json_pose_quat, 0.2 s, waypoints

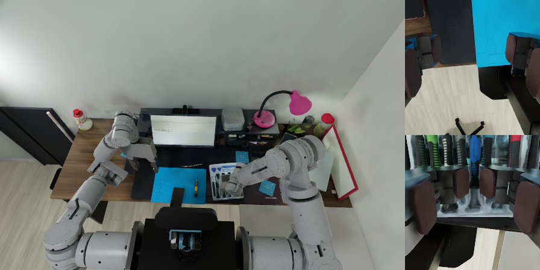R 406 -194 23, 17 2 -99, 8 -100 -1, 22. L 439 271 207, 0 0 -100, -13 -99 0, 98. Camera -104 -39 1334, 57 1 -82, 3 -100 1
{"right": {"position": [0.406, -0.194, 0.023], "rotation": [0.007, -0.996, -0.039, -0.084], "gripper": 0.022}, "left": {"position": [0.439, 0.271, 0.207], "rotation": [0.001, -0.998, 0.065, 0.001], "gripper": 0.098}}

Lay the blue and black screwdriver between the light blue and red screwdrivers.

{"right": {"rotation": [0.007, -0.996, -0.039, -0.085], "gripper": 0.021}, "left": {"rotation": [0.001, -0.998, 0.065, 0.002], "gripper": 0.092}}
